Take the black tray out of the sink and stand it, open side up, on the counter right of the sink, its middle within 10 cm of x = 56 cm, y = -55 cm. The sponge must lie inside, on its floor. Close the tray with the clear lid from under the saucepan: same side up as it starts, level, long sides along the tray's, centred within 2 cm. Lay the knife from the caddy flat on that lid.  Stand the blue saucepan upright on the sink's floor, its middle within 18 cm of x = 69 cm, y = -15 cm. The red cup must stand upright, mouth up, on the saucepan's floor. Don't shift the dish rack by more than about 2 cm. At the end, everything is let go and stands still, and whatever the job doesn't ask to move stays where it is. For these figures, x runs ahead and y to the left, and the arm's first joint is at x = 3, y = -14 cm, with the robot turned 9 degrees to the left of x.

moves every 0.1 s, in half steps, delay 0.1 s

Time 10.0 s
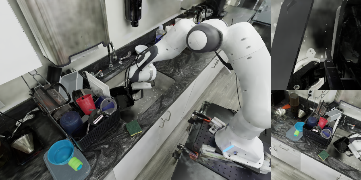C546 R490714434472595486410469468010e573572390

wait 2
R522482509499508502490
R548468520502516501490
R592440541502532501490
R628412554502544501490
R658392558502554501490
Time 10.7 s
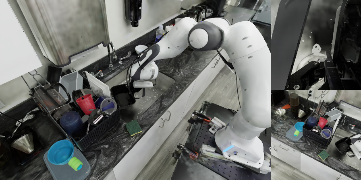C546 R495713439471595488408469475010e576570391

R673380558502558499490
R680380554502562499490
R681386552503564497490
R681394552503570497490
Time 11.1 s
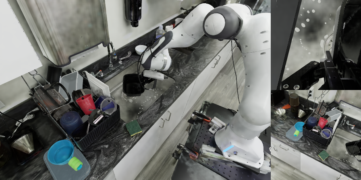C546 R517699452468595496405468500010e588557390

R680402554504572495490
R678414560503578497490
R674424567503582497490
R671436577504582499490
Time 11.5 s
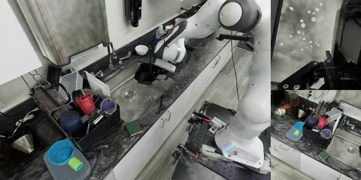C546 R542687464471595507410470532010e597547384

R667444586504578499490
R658452596504568499490
R650460606502558499490
R634478612502546501490
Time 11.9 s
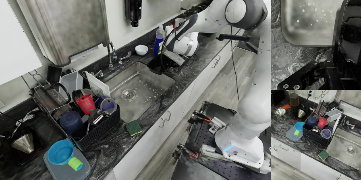C546 R566680479477596518426471561010e602544383

R619496614500538500490
R585536587500526500490
R553570561498518499490
R522582533498510499490
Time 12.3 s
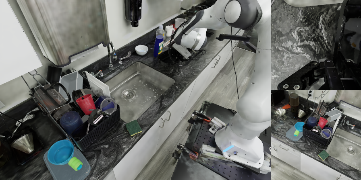C546 R584679493481596522438471573010e604547387

R501580519500506500490
R493556517503506503490
R493536517505506504490
R499516516506504502490
